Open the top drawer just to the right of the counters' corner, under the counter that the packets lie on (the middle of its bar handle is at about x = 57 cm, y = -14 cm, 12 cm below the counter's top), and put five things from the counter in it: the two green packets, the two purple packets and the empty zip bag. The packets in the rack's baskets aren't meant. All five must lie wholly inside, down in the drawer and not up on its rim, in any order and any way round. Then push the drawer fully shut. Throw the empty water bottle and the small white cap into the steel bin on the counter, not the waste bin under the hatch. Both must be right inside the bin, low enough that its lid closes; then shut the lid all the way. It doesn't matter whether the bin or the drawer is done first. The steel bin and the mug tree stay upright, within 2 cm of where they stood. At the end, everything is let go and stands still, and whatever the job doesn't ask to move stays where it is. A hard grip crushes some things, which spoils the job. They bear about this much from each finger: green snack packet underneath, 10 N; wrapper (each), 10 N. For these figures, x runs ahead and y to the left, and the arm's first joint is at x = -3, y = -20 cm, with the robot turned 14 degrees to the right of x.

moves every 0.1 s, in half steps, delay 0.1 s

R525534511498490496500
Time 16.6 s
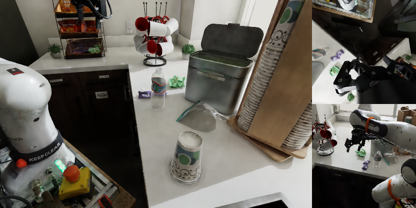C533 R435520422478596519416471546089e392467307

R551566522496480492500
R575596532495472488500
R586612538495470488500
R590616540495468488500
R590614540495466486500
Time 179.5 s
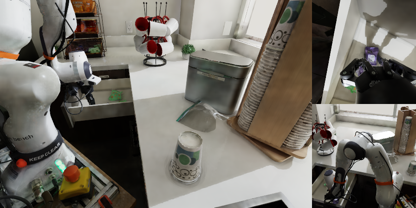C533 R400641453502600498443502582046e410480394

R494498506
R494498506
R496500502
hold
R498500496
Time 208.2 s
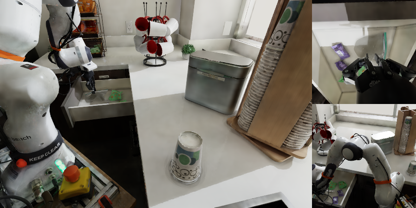C533 R392625486509599504483497599030e411484397

R429410429499498476500
R429434429499498476500
R435450433501498474500
R441456441501498474500
R445456445503498474500
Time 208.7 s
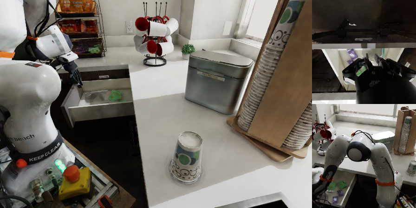C533 R376612474521598504482499598030e402474386

R442456449503498472500
R440454449505498472500
R440454451505496472500
R444480451505496472500
R452506456505496472500
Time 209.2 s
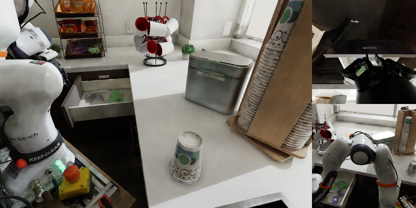C533 R363606463533594506480500598030e395472381

R466520466505498476500
R485536485505498482500
R502544502503500488500
R511546513502500492500
R513542517502500494500
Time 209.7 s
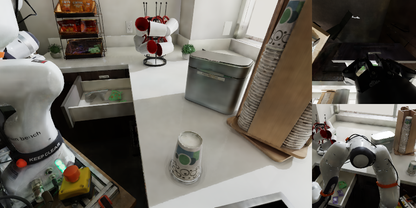C533 R359611457541591508480501598030e391473382

R507536520
R501530522
R499526522
R499524522
R499524522
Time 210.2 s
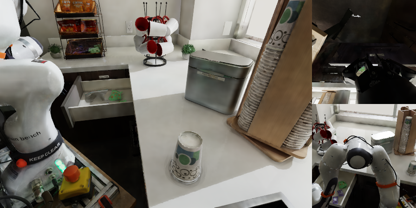C533 R361616457542590507481501598030e390475385

R497524522
R497518522
R495514522
R493508522
R493506522
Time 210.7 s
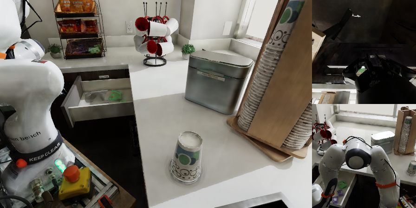C533 R362619456542590507481502598030e390476386

R493506522
R493506522
R493506520
R493506514
R496504508
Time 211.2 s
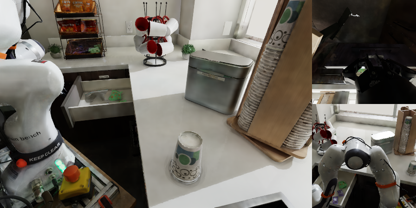C533 R361619459543590509480500598030e390477387

R498502504
hold
R502496500
R504496498
R504496498
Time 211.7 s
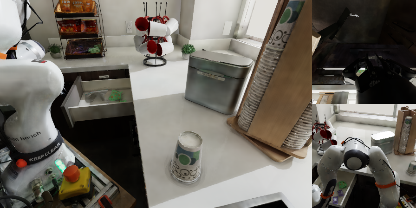C533 R361619460543590509480500598030e389478388

R504496496
R502496496
R502496496
R502496496
R502496496
R502496496
R502496496
R502496496
R502496498
R502496498
R502496498
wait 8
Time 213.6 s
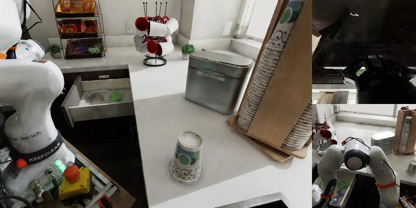C533 R361619459543590509480500598030e390477388

R522502505
R544502508
R569502515
R585500520
R593502524
R611500527
R621500528
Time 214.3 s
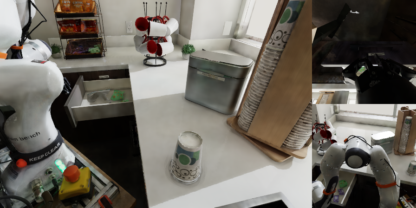C533 R373619461543590508481500598030e393476387

R595500523
R591500522
R589500522
R595500525
R579500520
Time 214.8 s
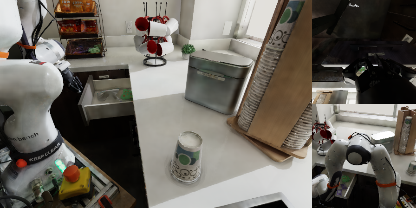C533 R389619464543590508481500598030e398475386

R587500522
R593500522
R603500525
R583500522
R589500522
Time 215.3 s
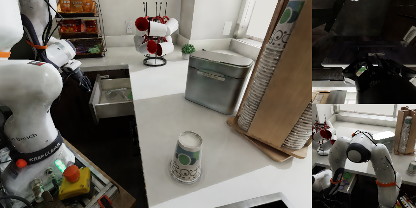C533 R403619467543590508481500598030e403474386

R593500522
R601500525
R583500522
R589500522
R593502524
